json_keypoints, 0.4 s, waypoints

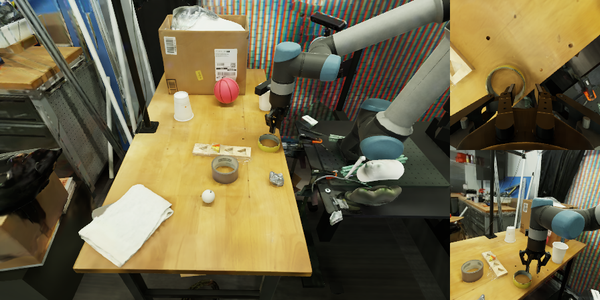R 373 37 65, -1 -1 -100, -64 -76 1, 34. Camera 530 811 627, 4 -75 -66, -100 -4 0
{"arm": {"points": [373.8, 37.2, 185.0, 390.1, 57.1, 64.8, 355.5, 16.1, 65.3]}}

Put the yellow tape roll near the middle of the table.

{"arm": {"points": [373.0, 38.7, 145.0, 389.9, 59.6, 25.0, 355.4, 18.1, 25.0]}}
